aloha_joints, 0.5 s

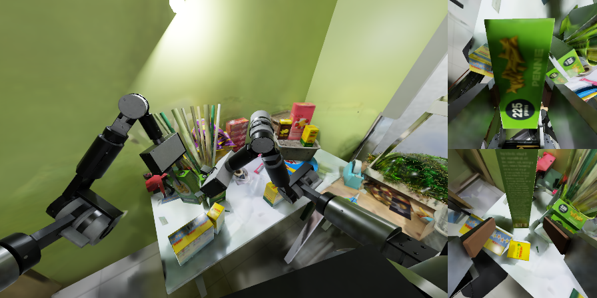R joints 163 -97 -120 -101 51 117 17, 488 -26 231, 36 50 -79, 81 -58 0, 65. L joints -153 -109 132 -80 -60 121 -133, 544 51 234, -19 -27 -95, 81 -58 0, 33. Torso joints 495. Base. Head -14 34. Camera 128 -12 643, 80 -20 -57, -25 -97 0
[-2.675, -1.906, 2.299, -1.400, -1.053, 2.114, -2.325, 0.45, 2.841, -1.696, -2.098, -1.757, 0.894, 2.046, 0.298, 0.88, 0.495, 0.000, 0.000, 0.000, -0.248, 0.600]

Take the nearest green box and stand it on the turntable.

[-2.691, -1.881, 2.332, -1.399, -1.092, 2.083, -2.335, 0.37, 2.791, -1.748, -2.081, -1.690, 0.786, 2.015, 0.202, 0.89, 0.495, 0.000, 0.000, -0.001, -0.248, 0.597]
